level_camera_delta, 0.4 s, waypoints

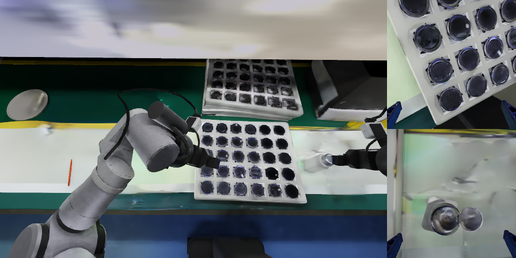R 528 559 173, 11 90 42, 99 -12 0, 103. L 31 551 154, 43 89 13, 87 -37 -33, 103. Camera 740, 1 90 44, 100 -1 0

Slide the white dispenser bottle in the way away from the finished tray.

R486509473501519510500 L501500501500500500500
